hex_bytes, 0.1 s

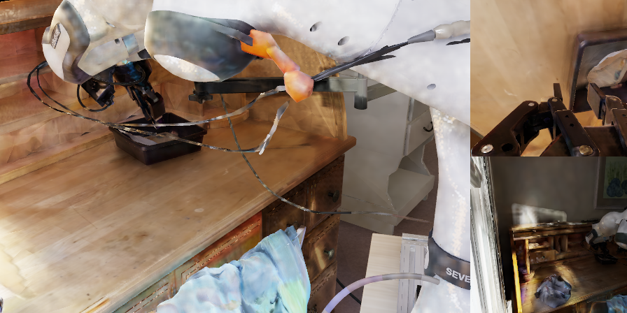R -165 409 1117, 23 90 37, -59 -17 79, 35. Camera 715, 0 40 91, 100 0 0

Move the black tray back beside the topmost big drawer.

8008008008008008009BC
